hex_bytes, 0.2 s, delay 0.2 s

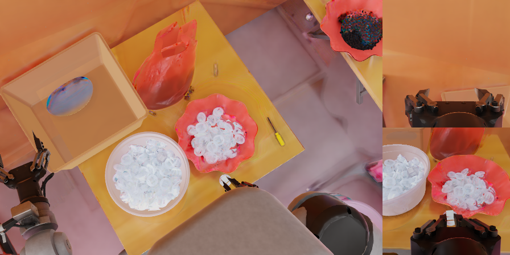R 95 1298 177, -41 72 56, 81 0 58, 14. L -419 1106 248, -39 25 89, 91 -1 41, 88. Camera 1394, 0 97 24, 100 0 0

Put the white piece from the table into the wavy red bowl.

8C08FB8C27AF807856FFF800800800800800800000
